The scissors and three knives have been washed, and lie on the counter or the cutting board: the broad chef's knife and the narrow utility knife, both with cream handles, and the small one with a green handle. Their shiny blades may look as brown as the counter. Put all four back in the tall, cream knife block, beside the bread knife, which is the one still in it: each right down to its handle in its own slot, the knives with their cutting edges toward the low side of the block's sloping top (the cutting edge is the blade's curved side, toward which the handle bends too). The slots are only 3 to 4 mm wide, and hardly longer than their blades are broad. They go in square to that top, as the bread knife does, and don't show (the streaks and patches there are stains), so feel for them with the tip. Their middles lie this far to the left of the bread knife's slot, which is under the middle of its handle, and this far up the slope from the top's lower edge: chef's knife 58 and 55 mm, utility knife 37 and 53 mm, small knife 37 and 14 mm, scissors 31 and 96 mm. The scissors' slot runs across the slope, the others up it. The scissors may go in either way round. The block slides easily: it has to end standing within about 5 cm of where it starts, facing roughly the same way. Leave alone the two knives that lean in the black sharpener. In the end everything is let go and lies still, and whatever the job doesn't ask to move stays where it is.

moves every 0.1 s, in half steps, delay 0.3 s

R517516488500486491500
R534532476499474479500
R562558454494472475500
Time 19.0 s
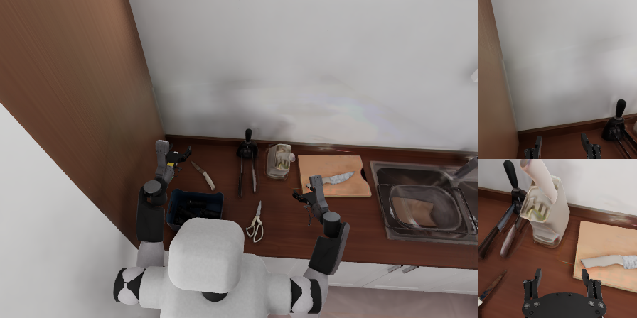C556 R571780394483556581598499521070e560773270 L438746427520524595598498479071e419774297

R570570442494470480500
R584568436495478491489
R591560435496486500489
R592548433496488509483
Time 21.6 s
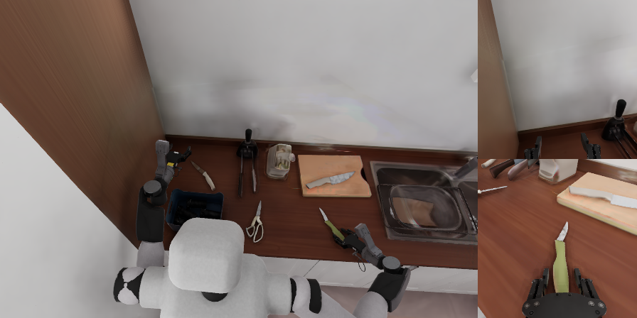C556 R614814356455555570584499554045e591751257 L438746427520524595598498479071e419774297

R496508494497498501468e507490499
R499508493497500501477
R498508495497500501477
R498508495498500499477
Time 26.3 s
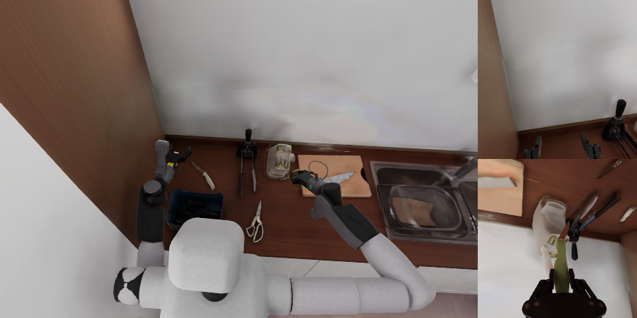C556 R554746398473561574409510459024e610699279 L438746427520524595598498479071e419774297

R452478493527458438490
R458488491528460436490
R468500489524466445490e489458515
R472506489520470454490e488458512
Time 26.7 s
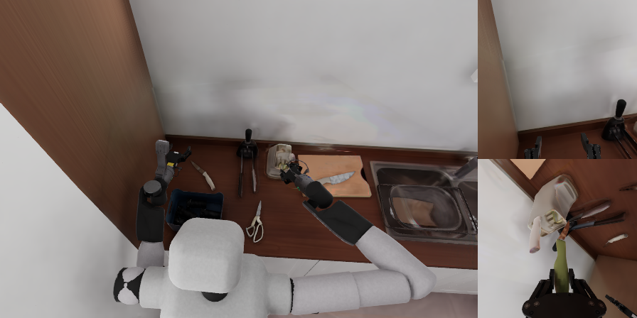C556 R543739398475558577441554440024e609692284 L438746427520524595598498479071e419774297

R487516500512482470490
R496526509506492487490
R502520510
R505510504
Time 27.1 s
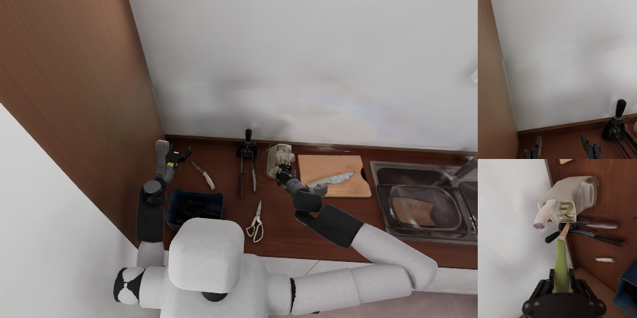C556 R537740396477555581475577441024e607686287 L438746427520524595598498479071e419774297

R503500504
R503498504
R503498504
R503498504
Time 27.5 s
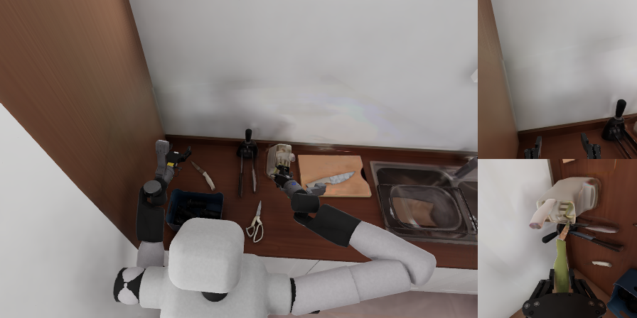C556 R537743397477555581477577441024e606684289 L438746427520524595598498479071e419774297

R503498504
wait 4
R501504503497500501490
R503510504
R503510504
R501510503
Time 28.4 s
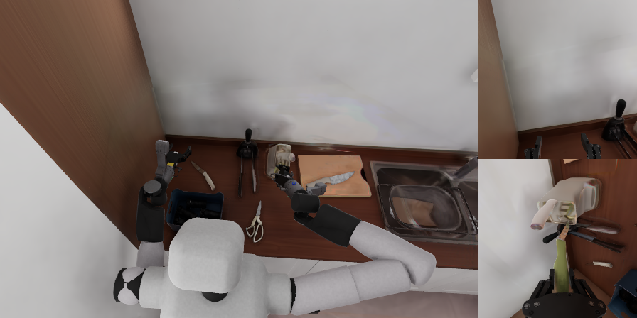C556 R537743398477554581476577441024e606684289 L438746427520524595598498479071e419774297

R501508503
R501508503
R501508503
R501508503
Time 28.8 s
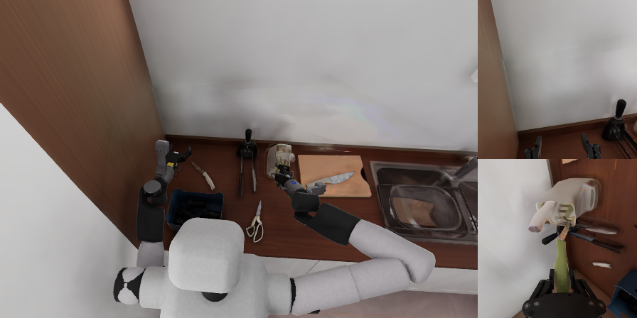C556 R538744398477555580476577441024e606684290 L438746427520524595598498479071e419774297

R500508504
R500508504
R500500500
R500500500
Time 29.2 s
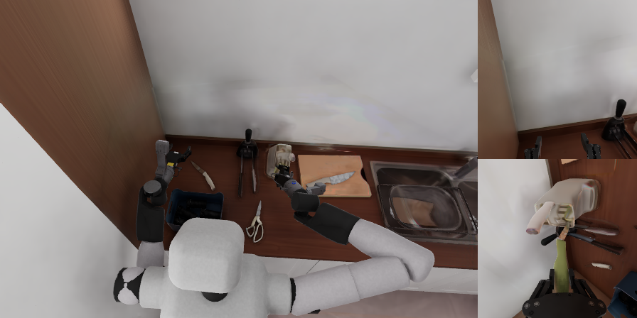C556 R538745399477555580476577441024e606683291 L438746427520524595598498479071e419774297

hold
hold
R503502499
R503506499
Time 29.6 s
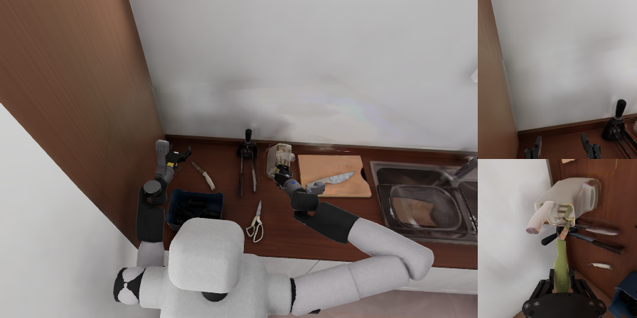C556 R537745400477555580476577441024e606683292 L438746427520524595598498479071e419774297

R504508500
R507508499
R508506497
R508506497
R507506494
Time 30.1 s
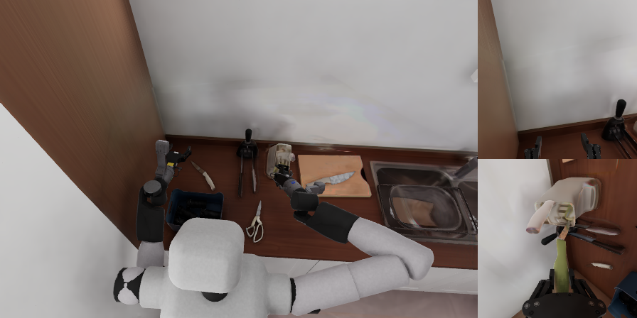C556 R537745400476554580477577441024e606683292 L438746427520524595598498479071e419774297

R507506494
R507506494
R505506494
R505506494
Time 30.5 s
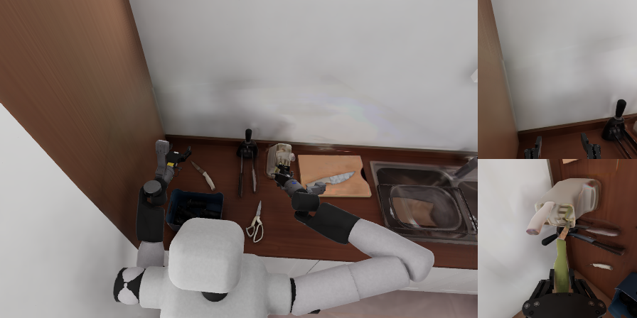C556 R538745399477554581476577441024e606684291 L438746427520524595598498479071e419774297

R505506494e498490495
R504506495e498488495
R503500499
hold
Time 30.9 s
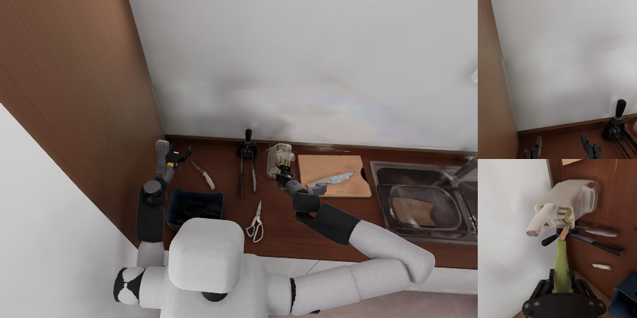C556 R540747399477555580476577440024e606684290 L438746427520524595598498479071e419774297

R500502500
R499504502
R501506503
R500500500
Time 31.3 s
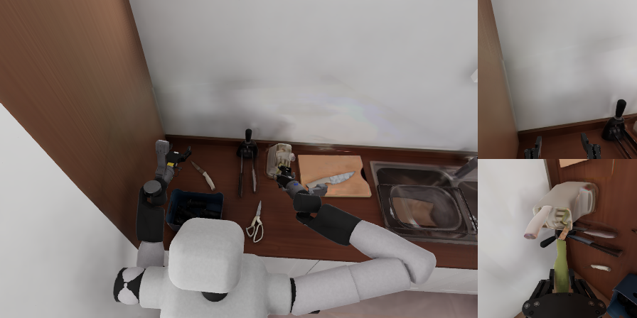C556 R540747399477555580476577440024e606683290 L438746427520524595598498479071e419774297

R500500500
hold
hold
hold
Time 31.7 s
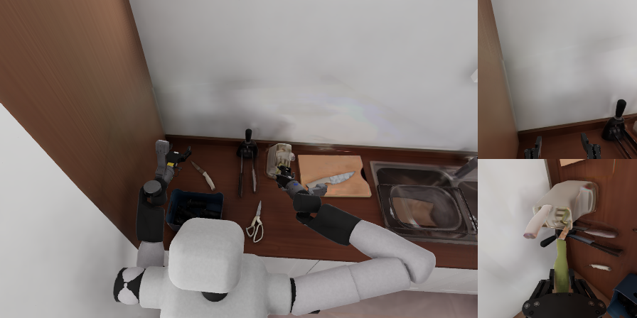C556 R540747399477555580476577441024e606683290 L438746427520524595598498479071e419774297

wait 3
R504512515501498503509
R509524528504496506500
R514540531
R516550523
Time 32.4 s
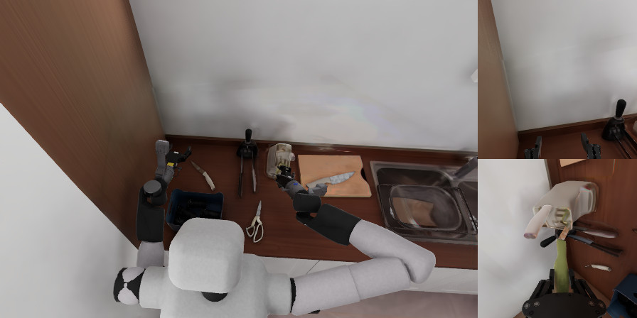C556 R539747400475554580476577441024e606683291 L438746427520524595598498479071e419774297

R510550516494502499500
R509540504492502498509
R513538502495502497500
R514534504
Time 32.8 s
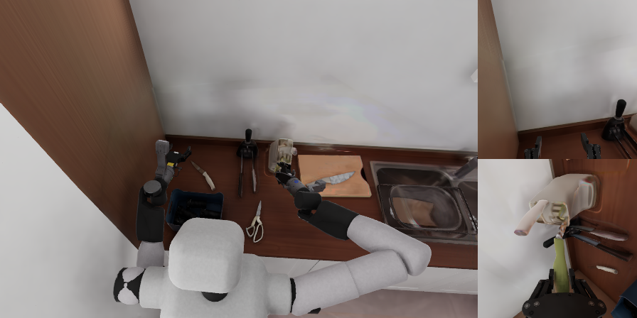C556 R539751406472551582475578443026e604683295 L438746427520524595598498479071e419774297

R508530506
R503518508
R501514507
R499512506
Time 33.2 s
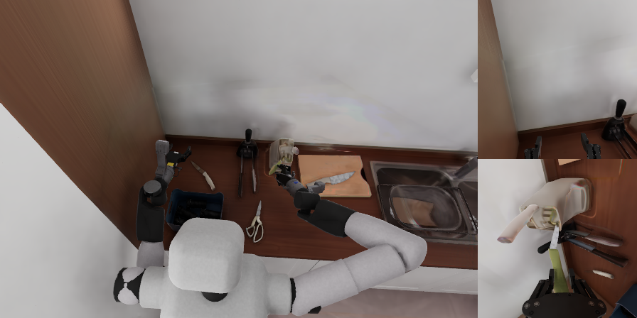C556 R541757407474553581475577441025e603683299 L438746427520524595598498479071e419774297

R499512506
R499510506e502514505
R500506504e504514500
R503504499
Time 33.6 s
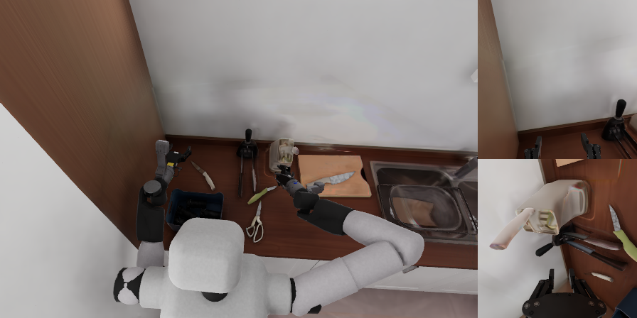C556 R542760408474553581475577441025e603684301 L438746427520524595598498479071e419774297

hold
hold
hold
hold
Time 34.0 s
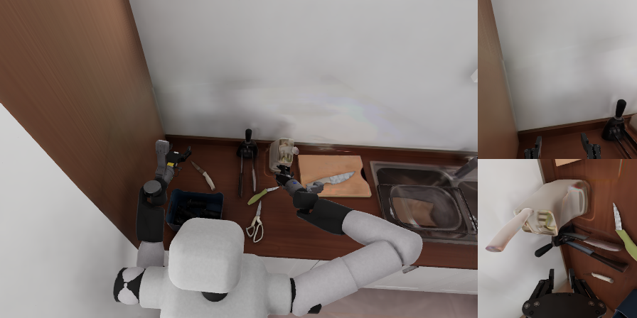C556 R541761409474553581475577441025e603685301 L438746427520524595598498479071e419774297

hold
R503490493494510517514
R508482488487520532500
R509472482483530550496
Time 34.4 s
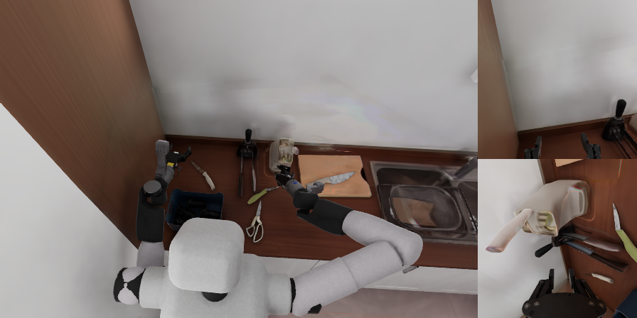C556 R542761409474553581475577441025e604686300 L438746427520524595598498479071e419774297

R507468477480534561488
R503472470478536565491
R500474471478534565500
R498480472479532568500
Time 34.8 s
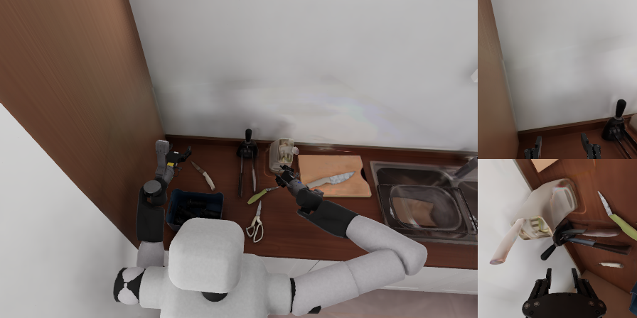C556 R543757404472555579442555440027e607690293 L438746427520524595598498479071e419774297

R497482474478532569500
R494488475475532568500
R492492474475530566500
R493496477475528566500
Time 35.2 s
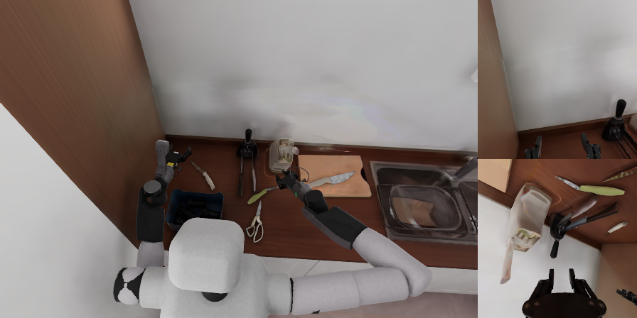C556 R542754398463553576412508452025e610698283 L438746427520524595598498479071e419774297

R495500478475528568500
R496500480475528568500
R498504481473528567500
R500508482472528569500
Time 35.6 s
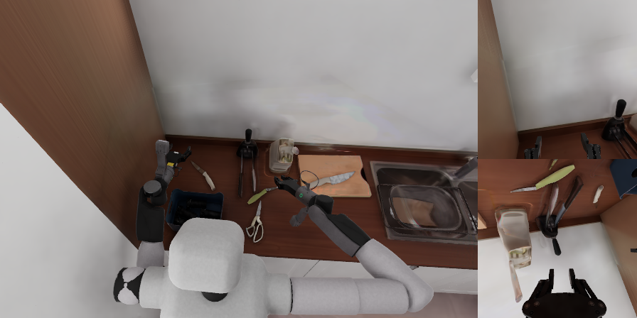C556 R540752394454547575413457474025e611705276 L438746427520524595598498479071e419774297

R502510486475528568500
R508516488473530567500
R512520488473530567500
R516524490473530567500
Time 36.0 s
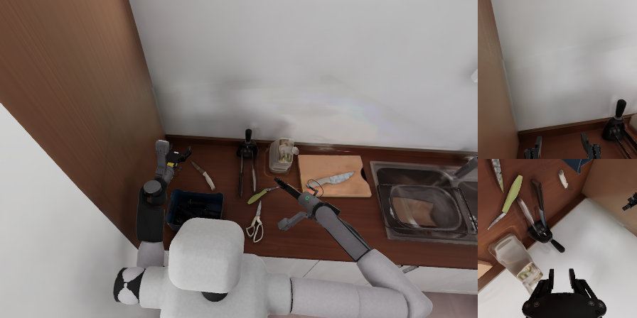C556 R540753390448537577443418501025e610709270 L438746427520524595598498479071e419774297

R521530492471532566500
R524538491472532564504
R526542492473534562500
R527550491471534561505
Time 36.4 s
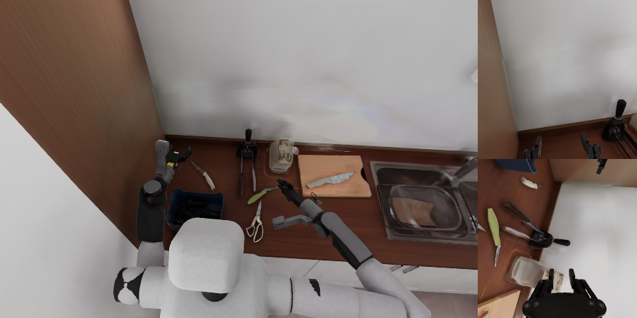C556 R542756388449527582492404526025e610712266 L438746427520524595598498479071e419774297

R525552490472534564500e497516496
R520556490473536562500e498518504
R518556491473538562500
R509558491472538560500
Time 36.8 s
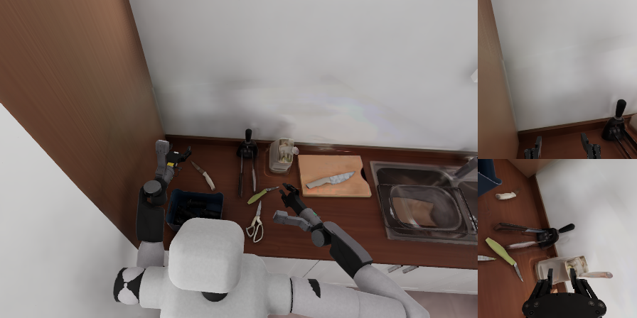C556 R547765387459522589543419540030e609715264 L438746427520524595598498479071e419774297

R500558491473538560500
R483552494474538563500
R476552495473540562500
R453546497469542561500
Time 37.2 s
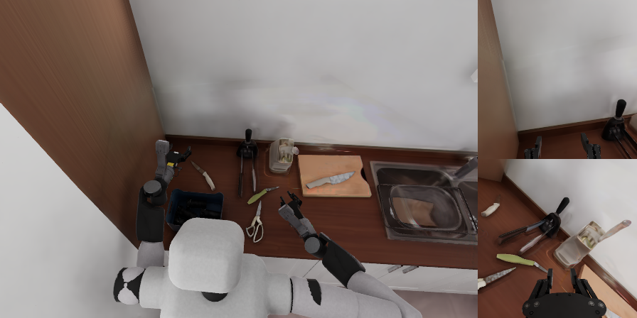C556 R550778384475527593582456535030e606725262 L438746427520524595598498479071e419774297

R433542497467542560500e406632480
R401532489465542550500e376642494
R386532479461546539500
R387534453460538519500
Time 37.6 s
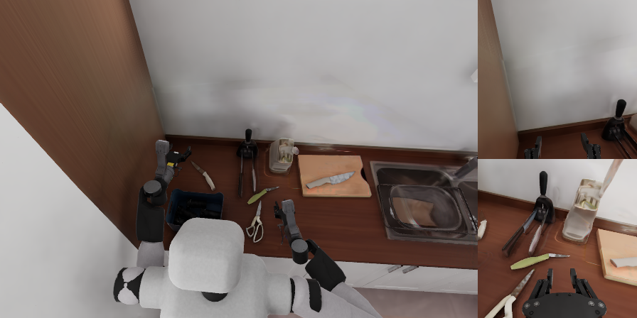C556 R543790382489541590599500512030e592747257 L438746427520524595598498479071e419774297

R405542430459532503500
R432544424465522494500
R448540427472516493500e380522463
R474534439479512492500e402506454
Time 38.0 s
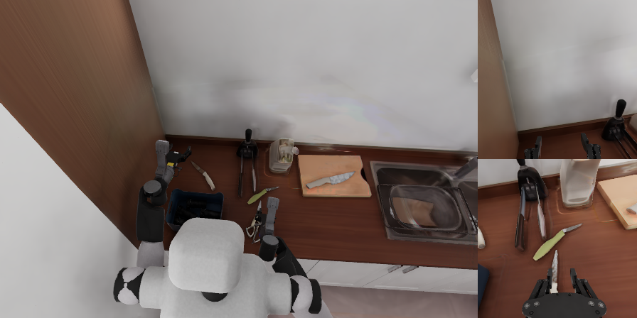C556 R526799372510566574597509478030e566768256 L438746427520524595598498479071e419774297

R476532444482508496500
R490518469490504498500
R493508488e481498489
R499504497e488498492
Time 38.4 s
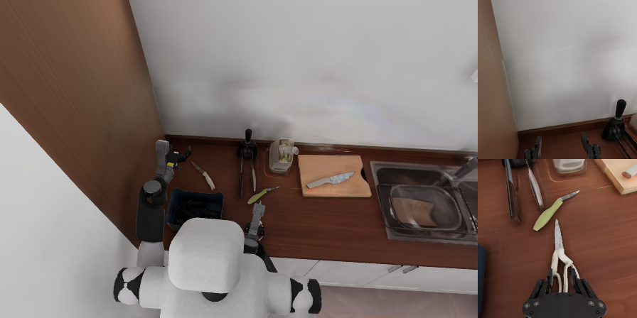C556 R520805360521575562595500468030e547772252 L438746427520524595598498479071e419774297

R499504497
hold
hold
hold
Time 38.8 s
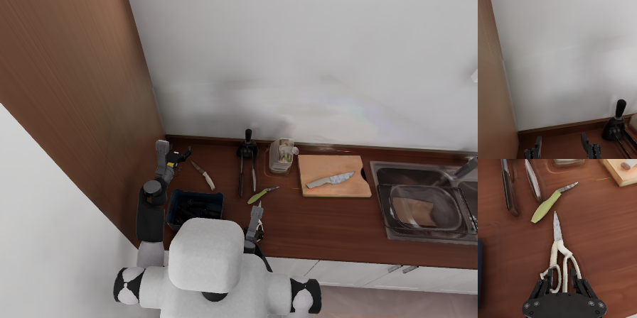C556 R519806359521576561595500468030e544772250 L438746427520524595598498479071e419774297

R501516498500498500500
R502530496
R506532496e496494485
R504526497e487496485
R500520496
R501516498
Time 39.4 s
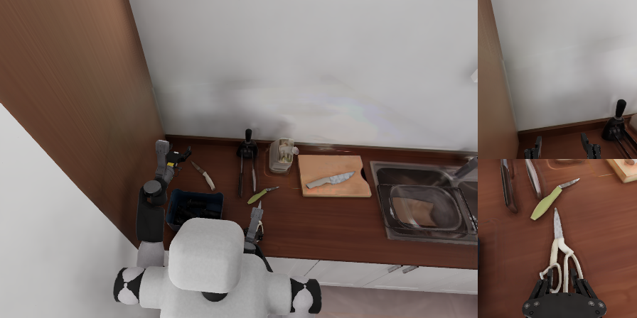C556 R519810359520576562595500469030e545772249 L438746427520524595598498479071e419774297

R500508500500500500469
R503504499499498497469
R502500501501498498481
R502500501500500500483
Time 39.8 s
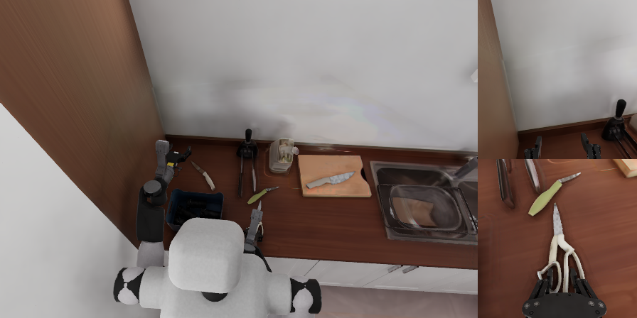C556 R519813358520577561595500469019e544771248 L438746427520524595598498479071e419774297

R502500501500500500483e493500497
R502500501500500500483
R501488498
R500476500
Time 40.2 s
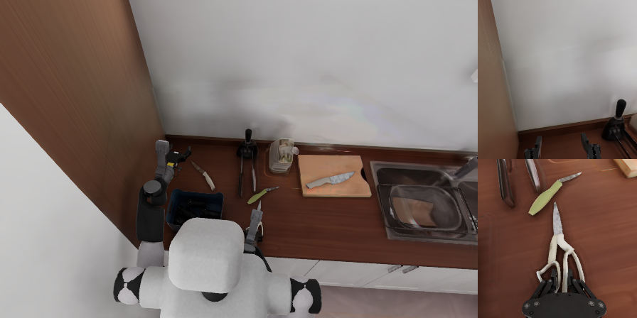C556 R519813358520576561595499470018e544771247 L438746427520524595598498479071e419774297

R499460502
R499454502
R498468504e473500496
R498486504e480498495
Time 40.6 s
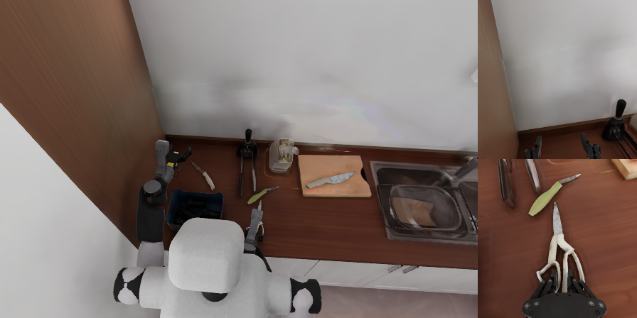C556 R520810358520577561595499470018e543771247 L438746427520524595598498479071e419774297

hold
hold
R501496503
hold
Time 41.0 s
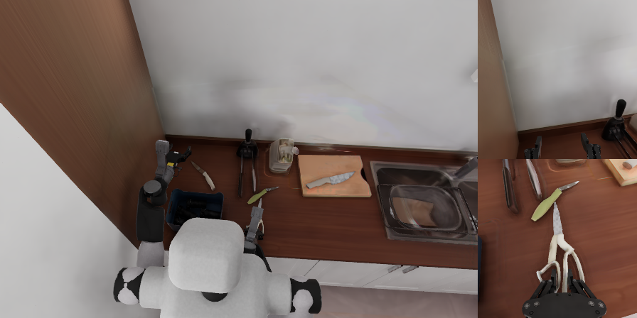C556 R519806358520577561595499470018e540771246 L438746427520524595598498479071e419774297

hold
hold
hold
hold
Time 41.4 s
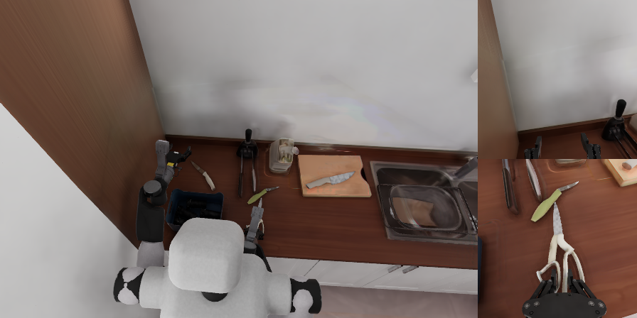C556 R519806358520576561595499469018e542771247 L438746427520524595598498479071e419774297

R524492520506496496490
R546486539512490493490
R569470573521480483490
R577458594526470477490
R567446611531458468490
R551444617530450461490
R526444618528446456490e623458596
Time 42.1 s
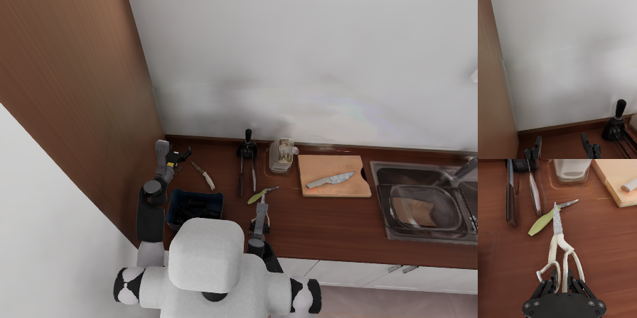C556 R529801370516567573598495483018e556770253 L438746427520524595598498479071e419774297

R509444617528444451490e605448601
R496442607525444448490
R499438599524448440490
R501426591525452439490
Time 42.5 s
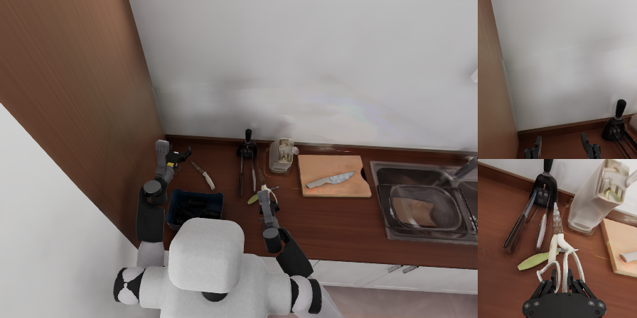C556 R533791392500548587593468518018e579763269 L438746427520524595598498479071e419774297

R503420586526456437490
R511406578526460435490
R517398570527464433490
R526386561528470431490
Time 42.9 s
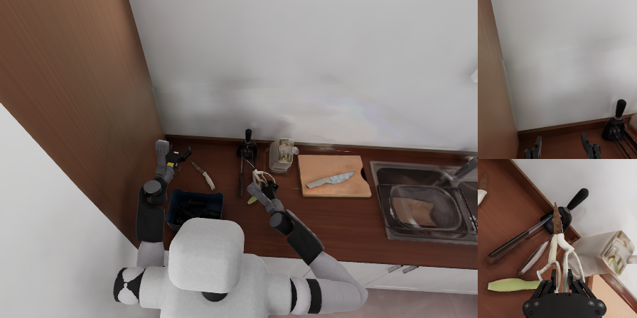C556 R531779410485537592560430539018e593750287 L438746427520524595598498479071e419774297

R530382554529474430490
R536374546527478429490
R544372538525482428490e518440518
R552372531523490424490e515446514
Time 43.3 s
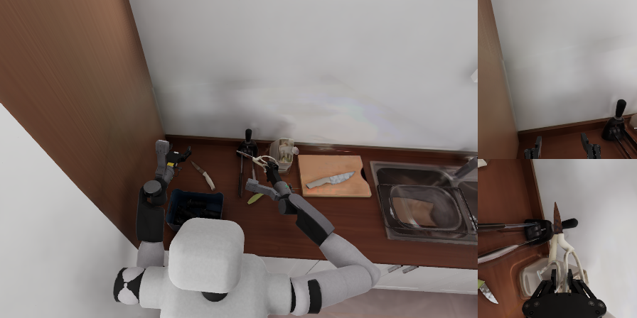C556 R533760421478530593510406533018e600736297 L438746427520524595598498479071e419774297

R555380524520496425490
R557392516512500424490
R563404512507506424490
R559420510498514424490
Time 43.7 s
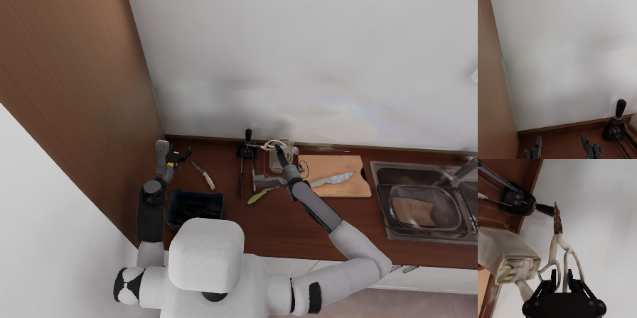C556 R542738427485528595456412518018e603724301 L438746427520524595598498479071e419774297

R553440510491518425490
R524454509487516439490
R510466507486514449490
R497490512492508470490
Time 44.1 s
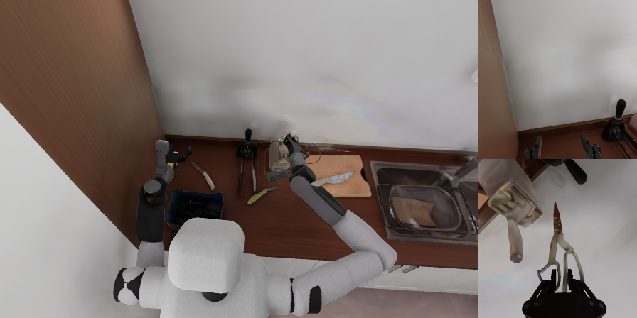C556 R555725428510533594417450526018e602717307 L438746427520524595598498479071e419774297

R496510518497504488490
R501516512
R503506504
R504500502
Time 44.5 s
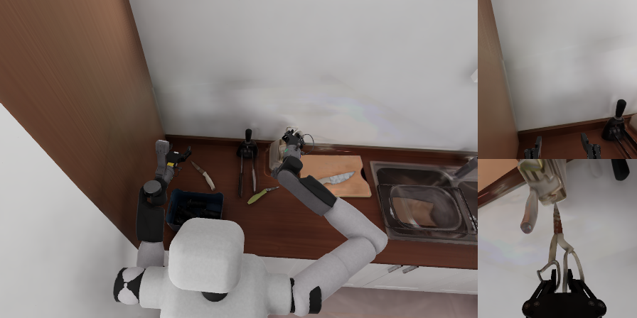C556 R556723430524535591410473535018e598714316 L438746427520524595598498479071e419774297

R504500502
R504500502
hold
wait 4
R500502504
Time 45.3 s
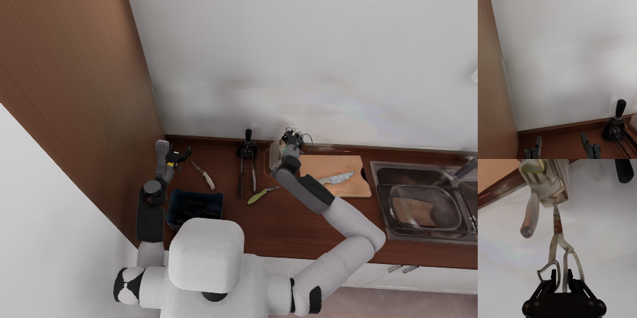C556 R557723430525535590410473535018e597714317 L438746427520524595598498479071e419774297

R500506509
R498508508
R499508506
R498508504
R500508504
R498510504e504490497
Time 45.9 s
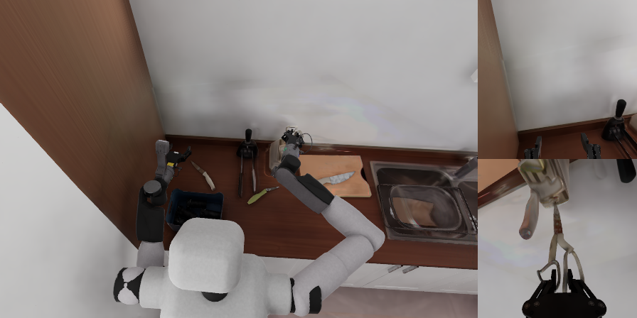C556 R557724432525535590410474535018e596714317 L438746427520524595598498479071e419774297

R500510504e504488497
R500500500
R500500500
hold
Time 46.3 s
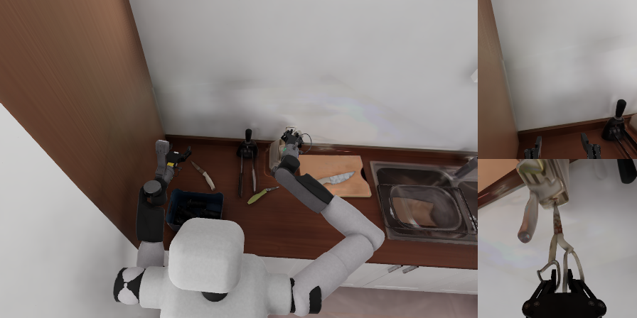C556 R557725433525534590410473535018e596714318 L438746427520524595598498479071e419774297

hold
R501502498
R501506498
R501508498
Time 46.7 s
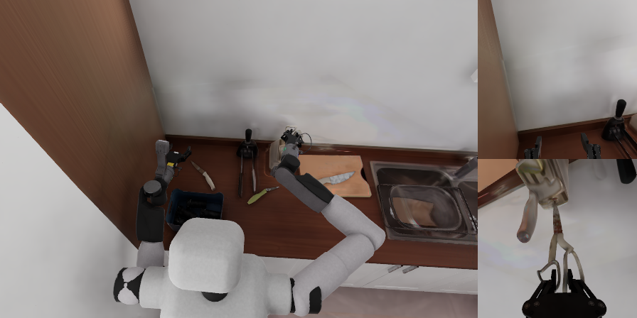C556 R556725433525535590410473535018e596713318 L438746427520524595598498479071e419774297

R501508498
R502508496
R500508496
R501510494
R501510494e504488495
R502512496e504488495
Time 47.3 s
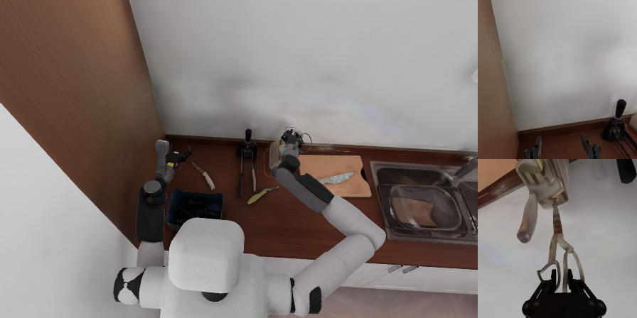C556 R557725433525535590410473535018e597713317 L438746427520524595598498479071e419774297

R501504498
R500504500
R500508500
R500510500
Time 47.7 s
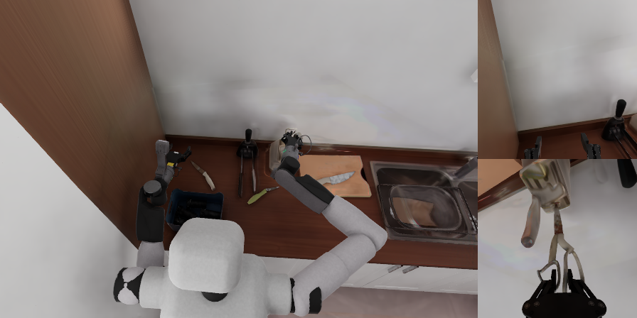C556 R557727432525535590410473535018e597712317 L438746427520524595598498479071e419774297

R502510501
R503512499
R503512499
R503510499
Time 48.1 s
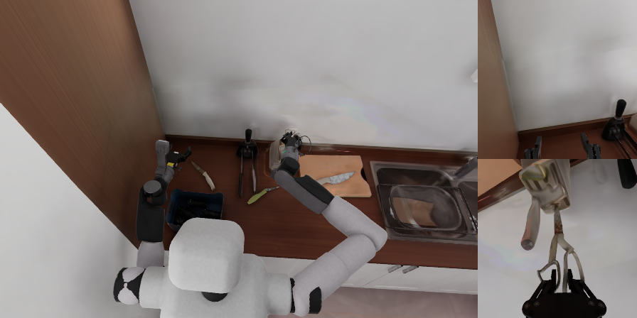C556 R557728432525535590410473535018e597712317 L438746427520524595598498479071e419774297

R502510501e503492499
R502512501e503490499
R502510501
R500500500
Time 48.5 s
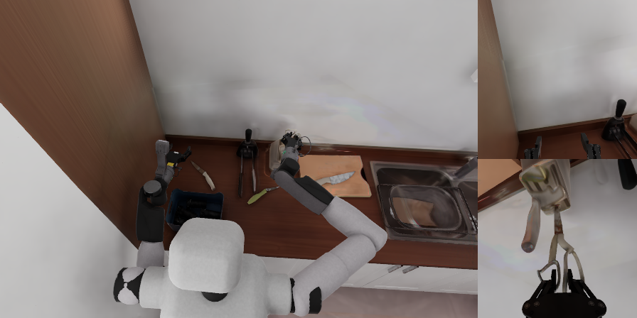C556 R557730432525535590410473535018e597712317 L438746427520524595598498479071e419774297

R500500500
hold
hold
hold
